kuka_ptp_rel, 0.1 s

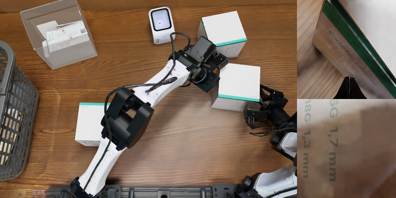R joints -36 103 20 49 -51 -106, 336 -330 74, 89 32 -33, 37 -6 93, 59. L joints -41 138 113 -40 25 0, 374 -175 69, 1 -58 -82, -73 -56 39, 0. Camera 30 24 915, 33 3 -94, -1 -100 -4

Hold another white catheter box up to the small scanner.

R: PTP_REL {A1 0.16, A2 -1.99, A3 0.45, A4 -2.22, A5 -0.76, A6 0.13}
R: GRIP(59.8)
L: PTP_REL {A1 0.07, A2 -0.27, A3 0.76, A4 -0.78, A5 -0.22, A6 -0.05}
